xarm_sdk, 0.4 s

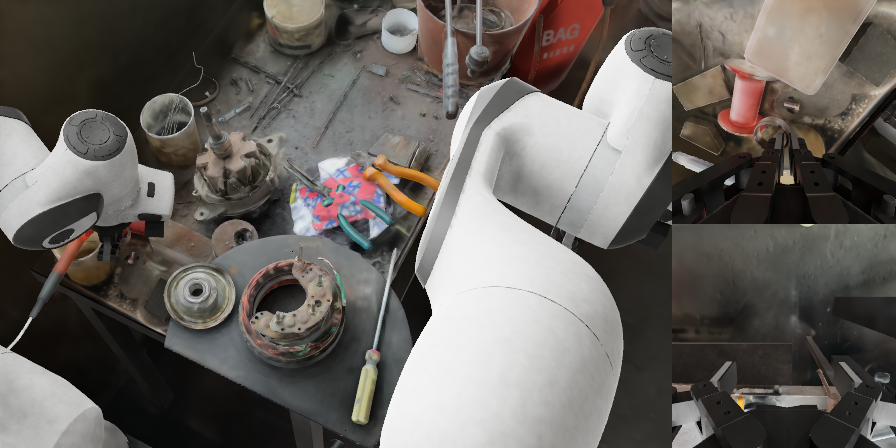R 455 -232 306, -1 0 -100, -100 0 1, 85. L 298 360 79, 1 23 -97, -88 -46 -12, 5. Camera -29 -182 1102, 43 22 -88, 45 -89 0
right.set_servo_cartesian([455.1, -232.1, 306.0, 179.7, 0.0, -89.7])
right.set_gripper_position(848)
left.set_servo_cartesian([297.8, 360.3, 79.4, -173.1, 11.5, -61.0])
left.set_gripper_position(50)

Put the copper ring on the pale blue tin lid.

right.set_servo_cartesian([455.3, -232.0, 305.9, 179.7, 0.1, -89.7])
right.set_gripper_position(850)
left.set_servo_cartesian([283.1, 319.1, 216.0, -183.1, 1.4, -64.3])
left.set_gripper_position(5)
